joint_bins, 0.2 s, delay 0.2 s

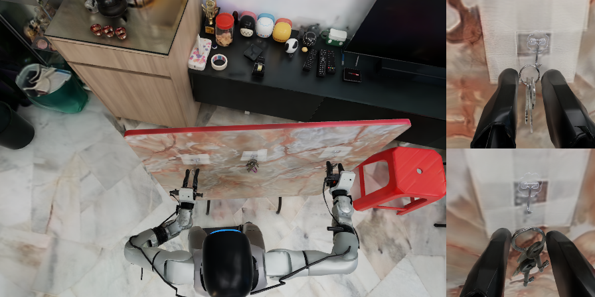R joints 3 -92 33 15 103 -27 13, 315 -414 477, 95 -12 -30, -12 -99 2, 27. L joints -28 62 -71 -20 -42 -28 54, 327 120 454, 99 -14 2, -14 -99 -1, 17. Camera 53 17 1440, 35 -2 -94, -5 -100 0

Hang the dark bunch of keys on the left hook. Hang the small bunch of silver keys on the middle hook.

151 127 100 84 91 131 78 56 129 182 126 127 63 114 66 5
